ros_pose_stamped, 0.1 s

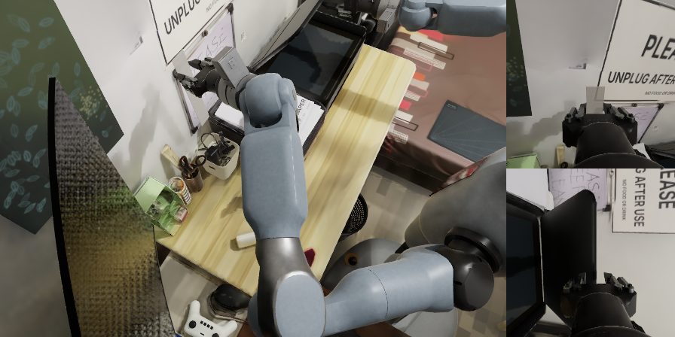R 770 -259 402, 93 34 -17, 16 5 99, 42. L 700 313 525, 91 8 -40, 15 -98 13, 39. Camera 145 566 1141, 35 -30 -89, -65 -76 -1
right_pose: {position: {x: 0.7705, y: -0.2585, z: 0.4021}, orientation: {x: 0.440, y: 0.625, z: 0.530, w: 0.367}}
right_gripper: {position: 0.0419}
left_pose: {position: {x: 0.7001, y: 0.3126, z: 0.5248}, orientation: {x: 0.832, y: 0.098, z: 0.546, w: 0.014}}
left_gripper: {position: 0.0391}

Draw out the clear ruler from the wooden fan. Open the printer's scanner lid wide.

right_pose: {position: {x: 0.8017, y: -0.2458, z: 0.4278}, orientation: {x: 0.435, y: 0.628, z: 0.530, w: 0.368}}
right_gripper: {position: 0.0417}
left_pose: {position: {x: 0.6885, y: 0.2626, z: 0.5326}, orientation: {x: 0.829, y: 0.131, z: 0.543, w: 0.033}}
left_gripper: {position: 0.0254}
